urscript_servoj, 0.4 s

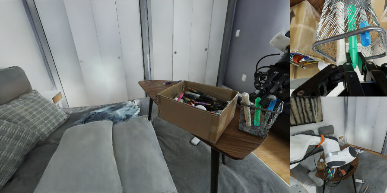R joints -3 -40 -23 -159 28 107 -120, 293 26 119, 0 70 -72, -100 0 1, 16. Camera 43 467 332, 86 -27 -43, -32 -95 -6
servoj([-0.0526, -0.6949, -0.4015, -2.7800, 0.4868, 1.8631, -2.1022])
rq_move(209)

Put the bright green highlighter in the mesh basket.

servoj([-0.0602, -0.7114, -0.4132, -2.8060, 0.4603, 1.8932, -2.1082])
rq_move(255)
